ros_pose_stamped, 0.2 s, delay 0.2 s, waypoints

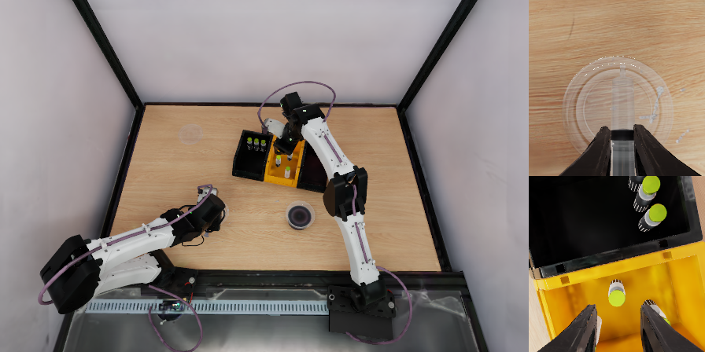R 462 -10 118, 13 34 -93, 95 -32 2, 30. L 214 192 58, 57 -4 -82, -2 -100 3, 15. Camera -133 -22 968, 49 5 -87, 11 -99 0
right_pose: {position: {x: 0.4620, y: -0.0102, z: 0.1185}, orientation: {x: -0.796, y: -0.576, z: -0.157, w: 0.101}}
right_gripper: {position: 0.0297}
left_pose: {position: {x: 0.2144, y: 0.1919, z: 0.0584}, orientation: {x: 0.954, y: -0.005, z: 0.298, w: 0.017}}
left_gripper: {position: 0.0148}

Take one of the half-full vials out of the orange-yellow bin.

right_pose: {position: {x: 0.4618, y: -0.0103, z: 0.1182}, orientation: {x: -0.797, y: -0.573, z: -0.160, w: 0.100}}
right_gripper: {position: 0.0291}
left_pose: {position: {x: 0.2246, y: 0.1939, z: 0.0640}, orientation: {x: 0.944, y: -0.001, z: 0.330, w: 0.002}}
left_gripper: {position: 0.0000}
